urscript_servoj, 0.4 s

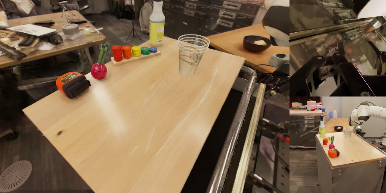R joints -8 77 -64 -115 75 58 -152, 239 -258 -118, 27 84 -47, -62 53 58, 36. Camera 354 401 302, 46 -56 -69, -78 -63 -1
servoj([-0.1404, 1.3462, -1.1254, -2.0137, 1.3119, 1.0110, -2.6470])
rq_move(150)

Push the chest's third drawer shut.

servoj([-0.2165, 1.3706, -1.1245, -1.8879, 1.2802, 1.0102, -2.5220])
rq_move(154)
